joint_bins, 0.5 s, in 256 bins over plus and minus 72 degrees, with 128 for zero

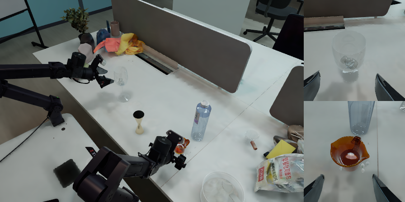R joints 14 68 15 19 2 1, 309 -237 50, 79 17 -59, 20 -98 -2, 76. L joints -11 45 31 -11 0 0, 303 244 183, 87 -18 -45, -20 -98 1, 86. Camera -101 -564 838, 47 55 -69, 76 -65 0

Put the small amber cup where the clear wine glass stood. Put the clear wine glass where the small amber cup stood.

128 156 136 148 129 128 99 128 160 130 157 128 128 243
